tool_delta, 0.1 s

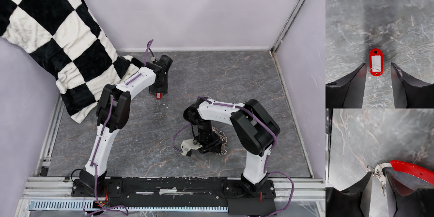R 201 937 319, 20 87 -45, -44 49 76, 21. L -46 940 622, 0 92 40, 100 0 -1, 36. Camera 963, -3 87 49, 100 3 0

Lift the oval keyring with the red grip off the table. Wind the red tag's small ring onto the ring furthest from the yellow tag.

R500497502501500500499 L500498513501499500499
